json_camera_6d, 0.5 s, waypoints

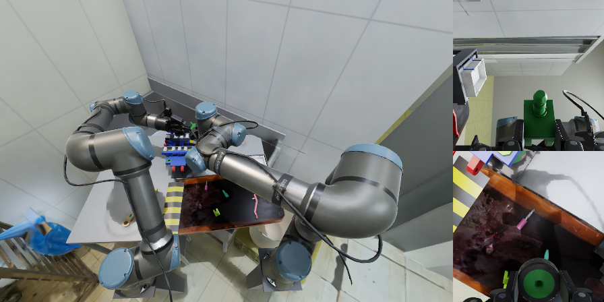R -77 59 854, -2 64 77, 76 -49 42, 43. L -187 -116 914, 98 18 -12, 2 -64 -77, 32. Camera 951, 2 -63 -77
{"right": {"position": [-0.077, 0.059, 0.854], "rotation": [-0.645, -0.597, 0.477, 0.764, -0.489, 0.421], "gripper": 0.043}, "left": {"position": [-0.187, -0.116, 0.914], "rotation": [0.217, -0.747, 0.628, 0.025, -0.639, -0.769], "gripper": 0.032}}

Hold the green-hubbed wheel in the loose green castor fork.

{"right": {"position": [-0.149, -0.061, 0.860], "rotation": [-0.535, -0.650, 0.539, 0.845, -0.405, 0.350], "gripper": 0.003}, "left": {"position": [-0.187, -0.116, 0.915], "rotation": [0.221, -0.747, 0.627, 0.031, -0.637, -0.770], "gripper": 0.000}}
